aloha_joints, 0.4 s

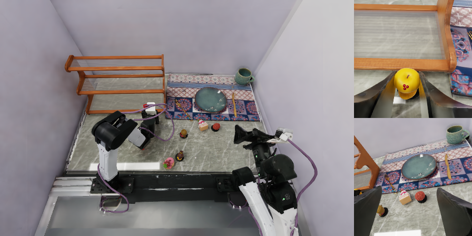R joints 15 0 35 -32 16 19, 165 -295 292, 100 -1 4, 0 -95 -32, 88. L joints -35 117 34 71 -36 -6, 403 136 50, 99 2 -16, 2 -100 0, 36. Camera -122 8 859, 52 -2 -86, -2 -100 2
[-0.616, 2.040, 0.596, 1.234, -0.623, -0.112, 0.41, 0.261, 0.007, 0.603, -0.559, 0.275, 0.324, 1.00]

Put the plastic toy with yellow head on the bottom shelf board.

[-0.590, 1.790, 0.604, 0.969, -0.612, -0.118, 0.00, 0.261, 0.007, 0.603, -0.559, 0.275, 0.324, 1.00]
